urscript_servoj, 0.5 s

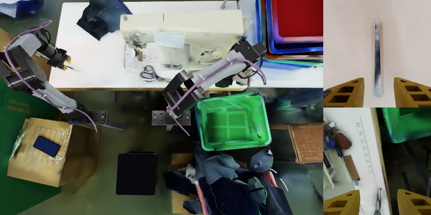R joints -57 87 79 -79 -5 43, 158 -449 172, 9 1 -100, -98 17 -9, 34. L joints 24 105 69 -53 0 -44, 299 365 44, 2 1 -100, 93 -36 2, 28. Camera -122 -199 873, 20 2 -98, 1 -100 -2
servoj([-0.9945, 1.5256, 1.3863, -1.3870, -0.0851, 0.7482]) # right
rq_move(161) # right
servoj([0.4237, 1.8351, 1.2116, -0.9230, -0.0006, -0.7755]) # left
rq_move(179) # left

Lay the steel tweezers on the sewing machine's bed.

servoj([0.4274, 1.8968, 1.1743, -0.8447, 0.0052, -0.7759]) # left
rq_move(181) # left
